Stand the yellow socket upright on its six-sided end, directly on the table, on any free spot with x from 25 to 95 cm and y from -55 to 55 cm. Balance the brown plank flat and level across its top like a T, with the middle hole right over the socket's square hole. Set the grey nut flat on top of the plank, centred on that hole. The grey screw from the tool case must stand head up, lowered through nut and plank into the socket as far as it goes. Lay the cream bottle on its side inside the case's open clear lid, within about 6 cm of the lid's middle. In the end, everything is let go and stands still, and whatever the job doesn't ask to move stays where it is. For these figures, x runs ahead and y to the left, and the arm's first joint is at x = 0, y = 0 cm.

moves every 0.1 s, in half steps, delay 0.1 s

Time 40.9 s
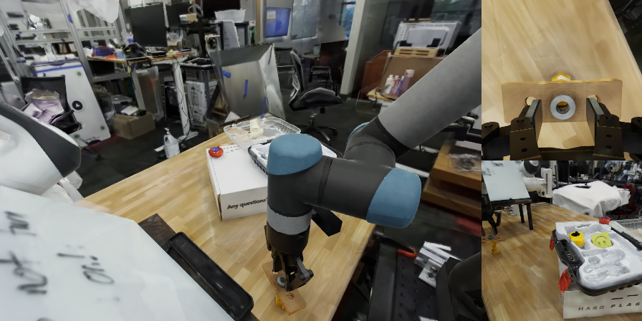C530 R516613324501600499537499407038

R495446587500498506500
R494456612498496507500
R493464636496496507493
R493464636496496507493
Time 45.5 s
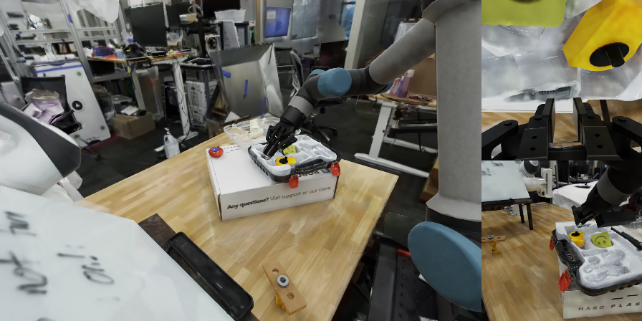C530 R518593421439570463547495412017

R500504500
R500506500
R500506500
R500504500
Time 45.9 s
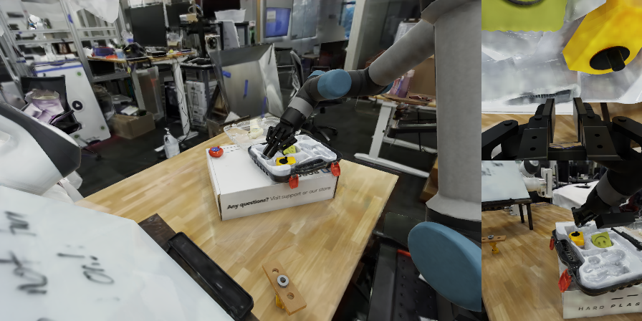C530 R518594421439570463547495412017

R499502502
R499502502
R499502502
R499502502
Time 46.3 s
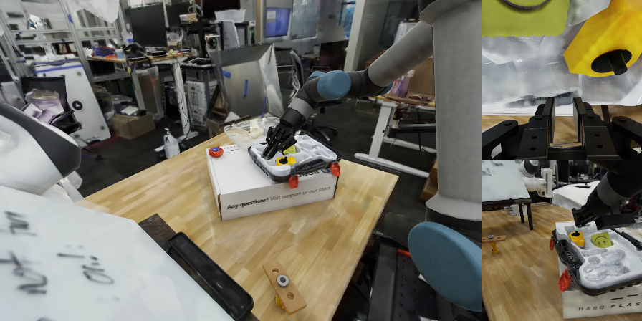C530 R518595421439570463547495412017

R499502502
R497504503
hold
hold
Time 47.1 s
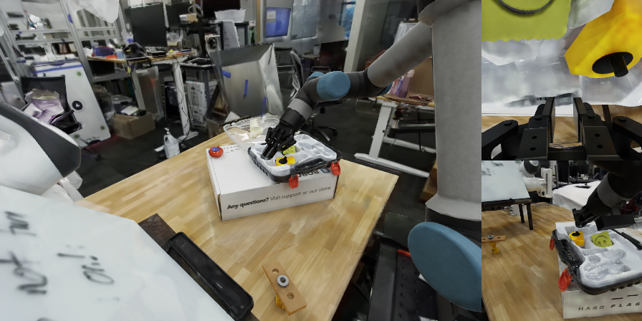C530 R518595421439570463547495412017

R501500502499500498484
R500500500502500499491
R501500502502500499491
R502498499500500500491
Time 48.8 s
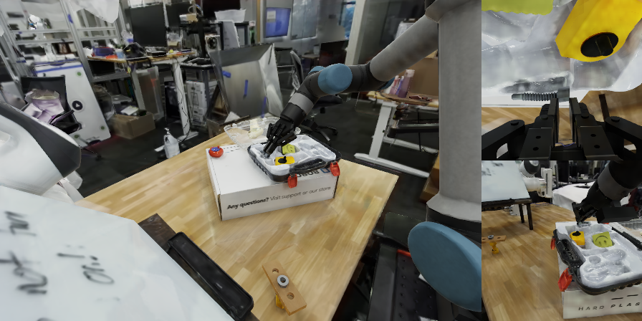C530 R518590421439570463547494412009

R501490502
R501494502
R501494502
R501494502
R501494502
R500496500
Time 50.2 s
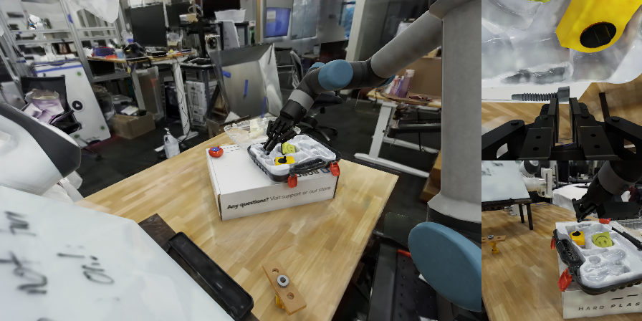C530 R518588421439570463547494412009

R448490478511514482491
R433510472515516475491
R419536466516520470491
R416548464516522470491
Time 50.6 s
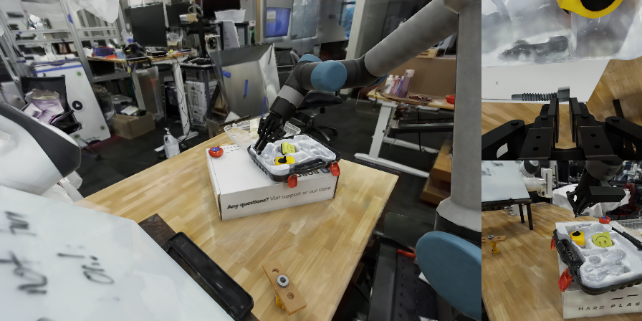C530 R509587418446580474538496408009

R418560464514522469491
R423562465514520469491
R444560475508514477491
R463556482504510486491
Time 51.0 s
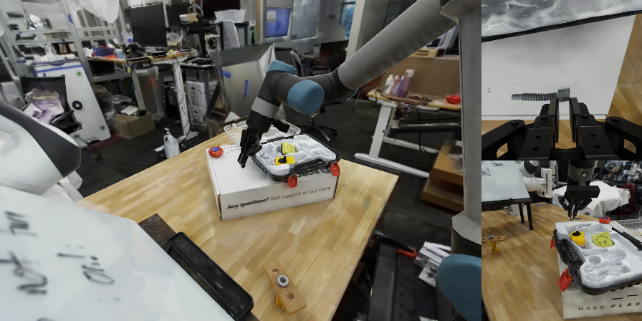C530 R496594413458590488527499404009

R487544491501504496491
R494536493
R499524498
R499518498
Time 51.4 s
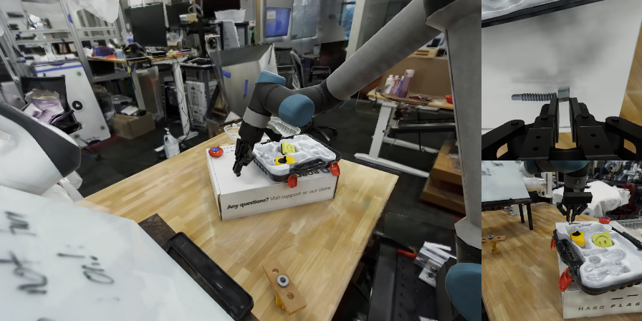C530 R492602411463593492523500403009

R499512498
R499510496
R499508496
R501506496
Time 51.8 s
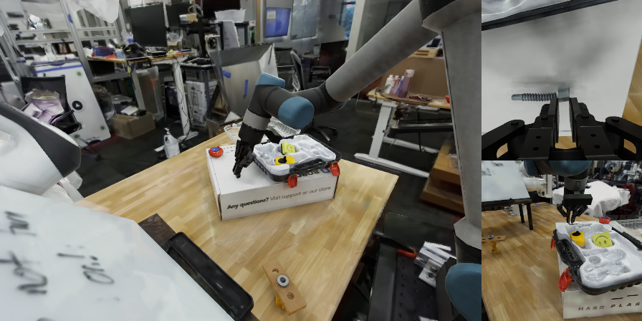C530 R492603411463593492523500403009

R501506498
R501506498
R499504498
hold
hold
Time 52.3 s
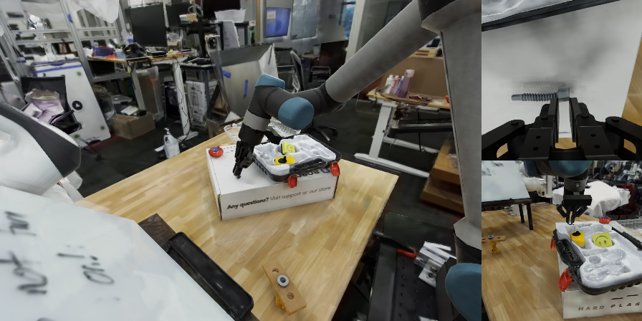C530 R492604410463593491523500403009

R500502500500500500516
R500502500500500500516
R500502500500500500516
R500500500500500500508
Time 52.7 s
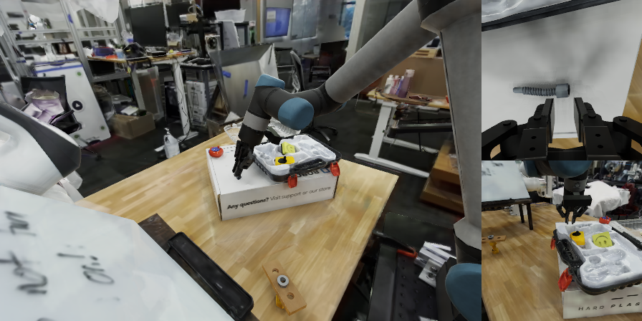C530 R492604410463593491523500403018

hold
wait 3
R500496500
R500490500
R501476498
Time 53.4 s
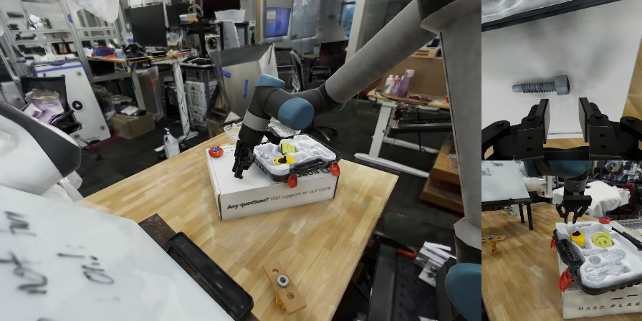C530 R492604410463593491523500403026

R501462498500504500500
R508458485500522506500
R515464475499542511500
R517476472501562516500
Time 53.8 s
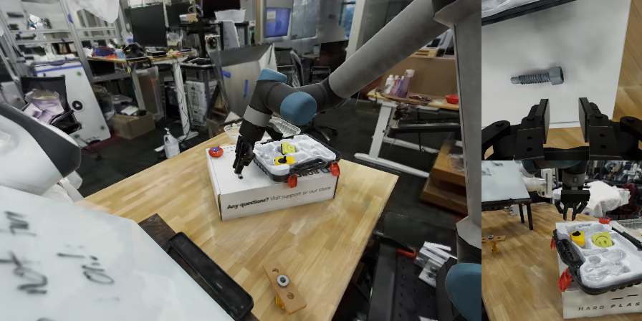C530 R493599408461592493515499401026

R511484480501570518500
R507492489504576522505
R508494491506576521505
R508494491508578521500
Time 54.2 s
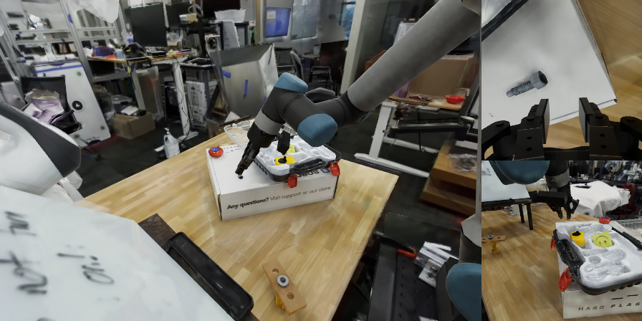C530 R495597405452587513472500404028

R506494492510576518500
R506498492513576517500
R508498493515576514500
R508500493514572512500
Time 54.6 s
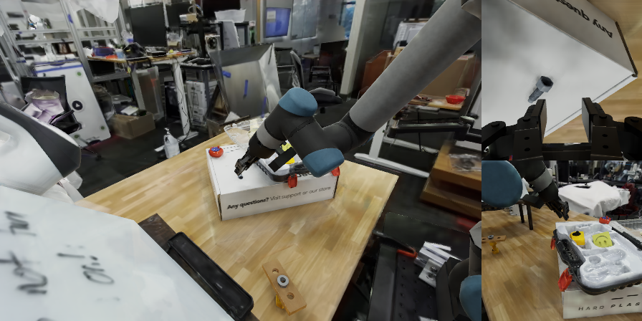C530 R496597403455581538436500424031

R507498494514566511500
R505500494512552507500
R505498496510542505500
R504498499507528502500
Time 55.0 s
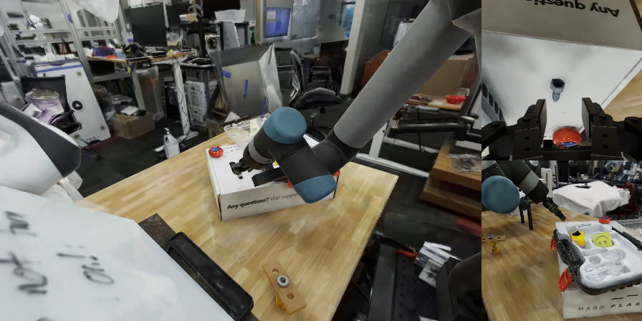C530 R498597402472573562409500459031

R500498500505518503500
R498500501502508501500
hold
hold
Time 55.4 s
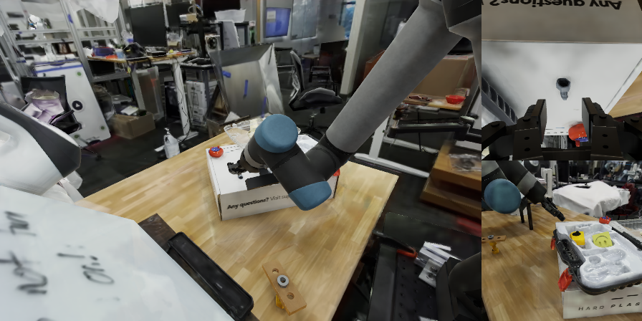C530 R498597402478571567405500469031

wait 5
R499502502
R497504505
R496512514
R496518520
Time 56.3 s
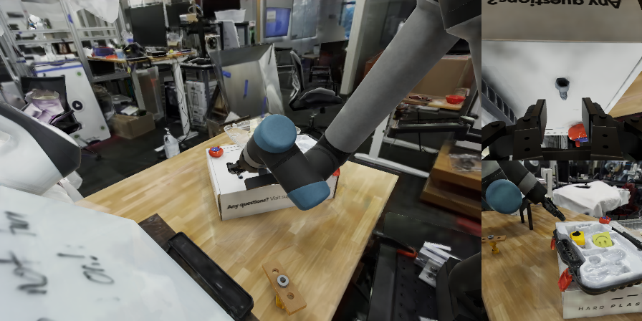C530 R497597402478571567405500469031

R492526528
R490528530500502500500
R490528530
R492528529
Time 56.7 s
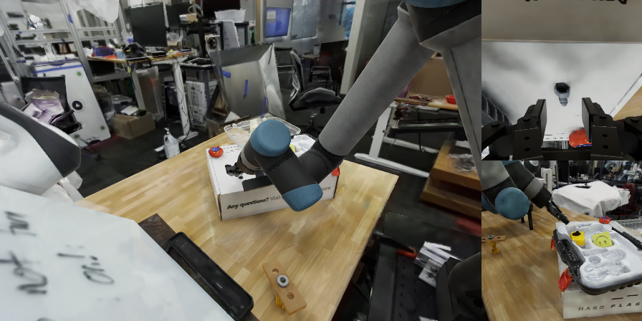C530 R496602407479571567405500470031

R494522523
R496518520
R497510511
R498506509
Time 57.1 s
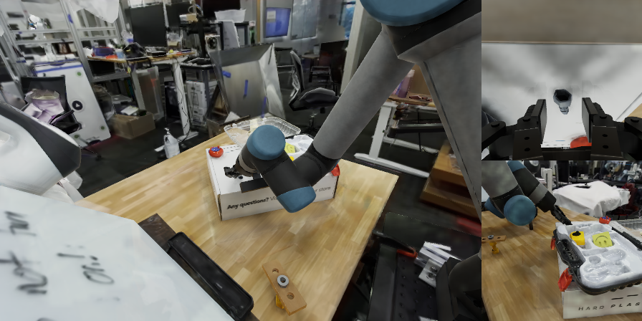C530 R495606410479571567405500470031

R499502504
hold
hold
hold
R501500502500500500469
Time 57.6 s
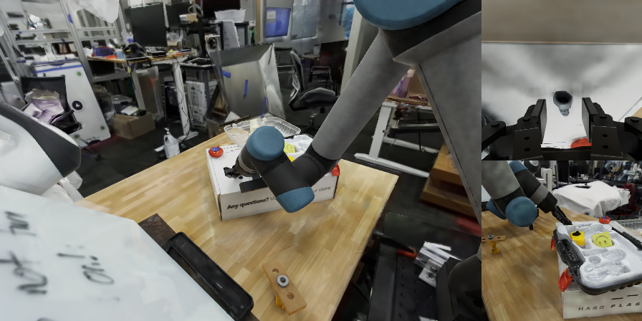C530 R495606411479571567404500470031

R501500502500500500469
R500500500500500500470
R500500500500500500484
R500500500500500500485
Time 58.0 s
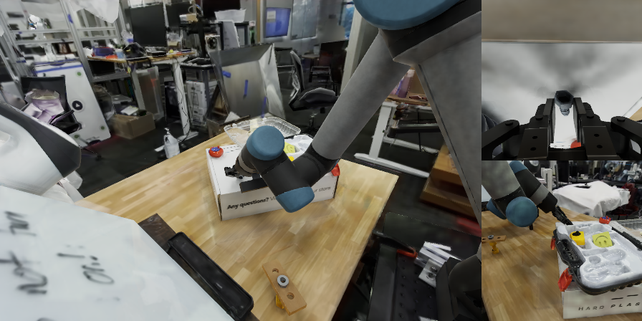C530 R495606411479571567405500470016

R500500500500500500485
R500496500
R500490500
R500476500
R500464500
R504450480489500497490
R509444460477500492490
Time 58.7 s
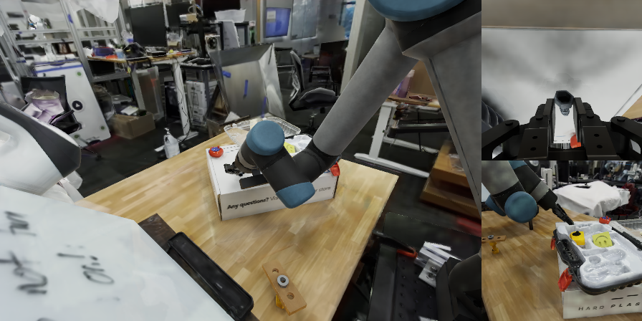C530 R495604411479571567405500470016

R518458420452500485490
R522480391438500481490
R526494371425500479490
R524496372427500478490
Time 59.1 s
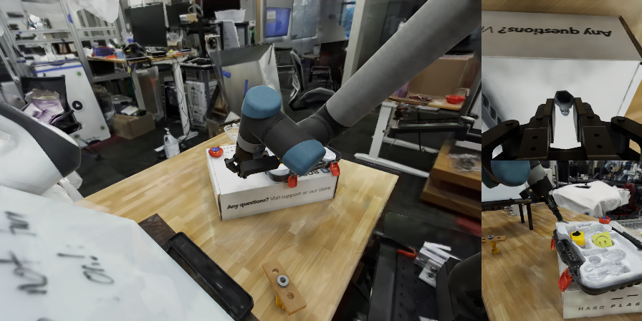C530 R498598396488590541405500470016

R526498369424500477490
R527500367426500476490
R528502364426502474490
R526502365426502474490
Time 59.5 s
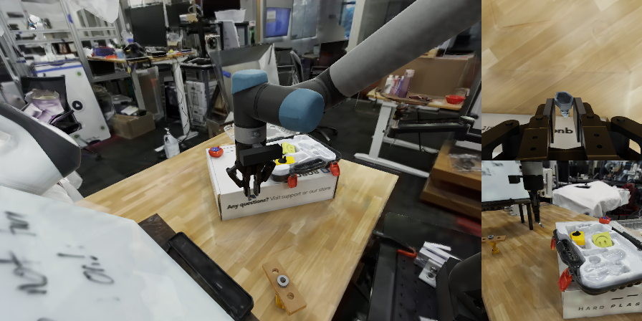C530 R503598372502600495405501470016

R524504372430502477490
R523506380437502479490
R521508404451500481490
R516506420457500483490
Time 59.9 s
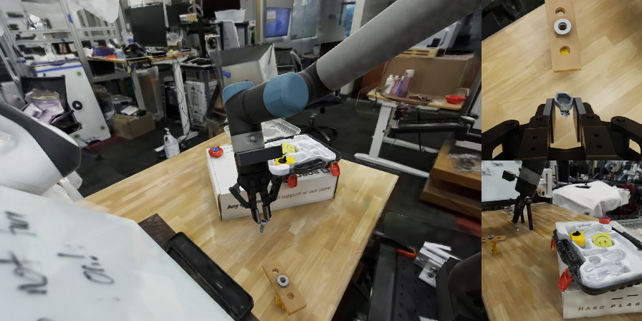C530 R508599350516588455404502471016

R509504447472500490490
R506502463481502493490
R504500484493500498490
R502500493
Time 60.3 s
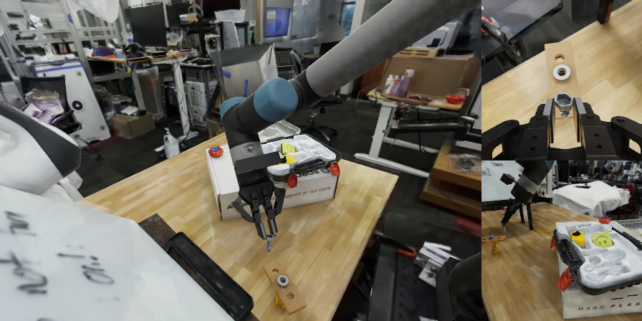C530 R510600341521577440404504471016

hold
hold
R502500493
R503500491
R505500482
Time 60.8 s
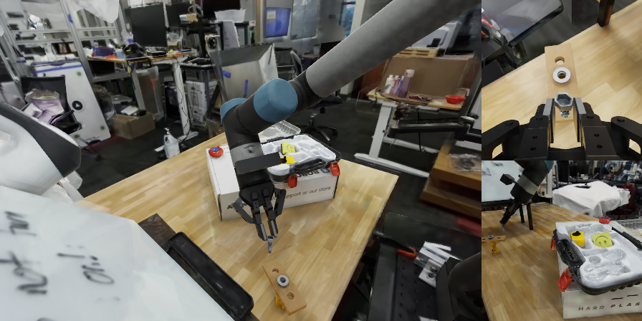C530 R510600340522577440405504470016

R508500477498500501490
R512500465
R515500458496500501490
R518500449
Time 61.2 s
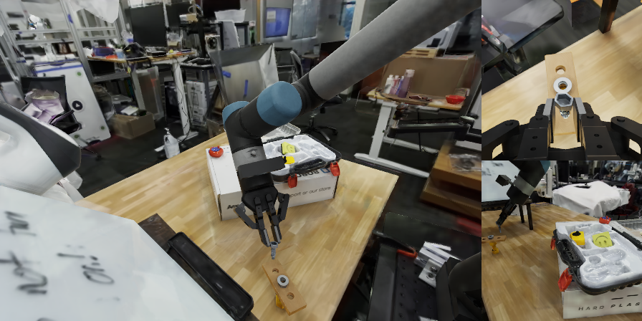C530 R512601335522576439405503470016

R521500444496500501490
R516504456
R510510470
R503512489
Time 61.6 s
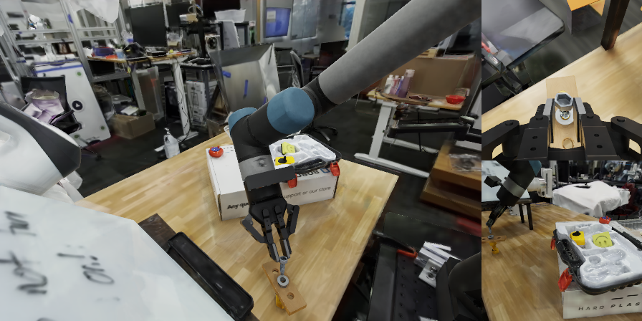C530 R515602327521575437405502470016

R502510493
R499506498
R501506498
R501504498
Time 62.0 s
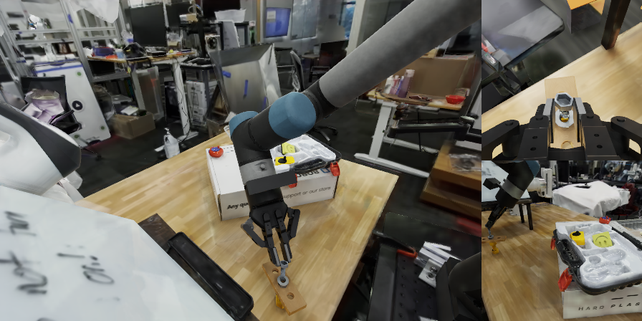C530 R515603326521575437405502470016

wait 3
R500502500
R500504500
R500506500
R500504500
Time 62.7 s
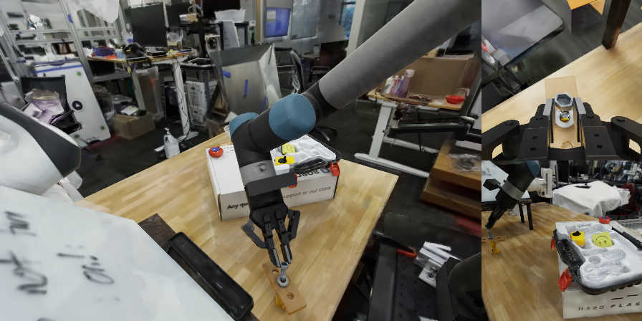C530 R515604326521575437405502470016

R500504500
R500506500
R500506500
R500506500
